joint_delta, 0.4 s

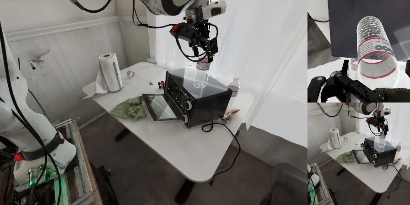R joints -3 16 -10 -98 3 134 -1, 704 -158 347, 30 -7 -95, 21 98 0, 88. Camera 200 -502 567, 42 66 -62, 81 -58 -7

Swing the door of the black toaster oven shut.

R504371498367487505502500
